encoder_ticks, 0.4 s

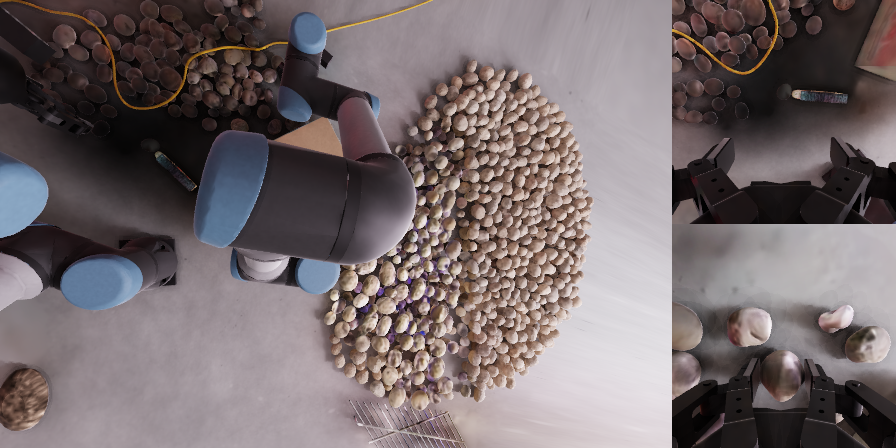R joints -191 -71 120 -140 -90 24, 511 -195 23, 0 0 -100, -57 -82 0, 39. L joints -205 -117 116 -89 -91 16, 324 226 309, 0 -1 -100, -66 -75 1, 85. Camera 153 -123 854, -5 -23 -97, 0 -97 23
-130,1245,3419,455,1025,2319,39,-282,712,3372,1031,1016,2235,85

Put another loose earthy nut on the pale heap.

-154,1158,3384,577,1025,2300,0,-282,712,3372,1031,1016,2235,85
